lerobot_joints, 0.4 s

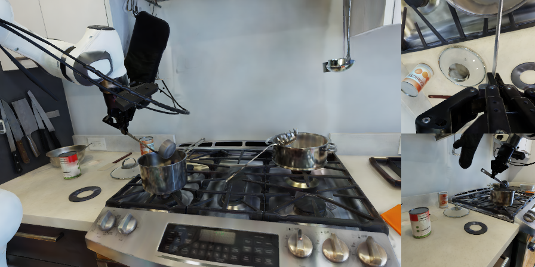R joints 26 -28 -12 -140 13 134 -87, 470 154 243, 26 32 -91, -96 -1 -28, 3. Camera -10 -569 426, 76 60 -25, 60 -79 -9
{"j1.pos": 25.7, "j2.pos": -27.9, "j3.pos": -11.9, "j4.pos": -139.9, "j5.pos": 12.5, "j6.pos": 133.6, "j7.pos": -86.8, "grip.pos": 4}

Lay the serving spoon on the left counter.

{"j1.pos": 25.0, "j2.pos": -26.7, "j3.pos": -2.0, "j4.pos": -134.4, "j5.pos": 3.0, "j6.pos": 122.6, "j7.pos": -78.2, "grip.pos": 0}
